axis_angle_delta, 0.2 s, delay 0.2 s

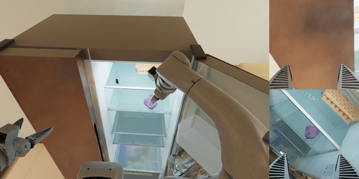R 452 -229 289, 59 -4 -80, 53 -74 43, 119. L 248 331 284, 93 0 -36, -11 -96 -26, 119. Camera -197 -103 851, 78 2 -63, 2 -100 0

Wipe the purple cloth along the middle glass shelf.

right position: 1.2 1.5 -2.7; rotation: -0.76 -0.08 0.65 28.3
